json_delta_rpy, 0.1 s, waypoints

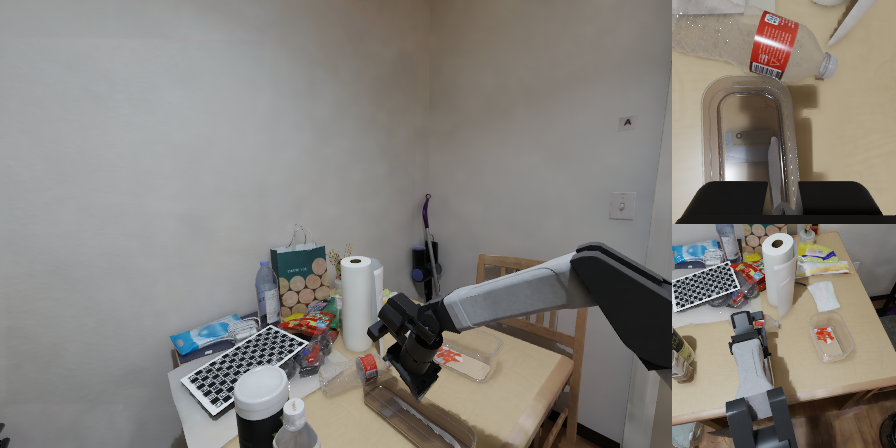R 481 12 59, 46 -21 -86, -7 -98 20, 0. Camera 164 455 525, 79 -60 -14, -61 -79 -4

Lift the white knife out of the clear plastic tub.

{"arm": {"position": {"x": -8.5, "y": -0.3, "z": -34.9}, "rotation": {"roll": -0.5, "pitch": 3.9, "yaw": 0.4}}}
